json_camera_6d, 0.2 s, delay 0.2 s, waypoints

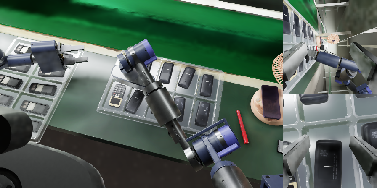R -3 -22 1228, 16 24 96, 92 31 -23, 57. L -222 -152 1163, 99 -11 5, -1 -49 -87, 65. Camera 1040, 0 -56 -83
{"right": {"position": [-0.003, -0.022, 1.228], "rotation": [0.356, -0.919, 0.169, 0.920, 0.314, -0.233], "gripper": 0.057}, "left": {"position": [-0.222, -0.152, 1.163], "rotation": [-0.118, -0.863, 0.490, -0.013, -0.492, -0.870], "gripper": 0.065}}

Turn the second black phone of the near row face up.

{"right": {"position": [-0.003, -0.018, 1.235], "rotation": [0.358, -0.917, 0.175, 0.920, 0.314, -0.235], "gripper": 0.056}, "left": {"position": [-0.221, -0.150, 1.162], "rotation": [-0.119, -0.864, 0.489, -0.009, -0.491, -0.871], "gripper": 0.064}}
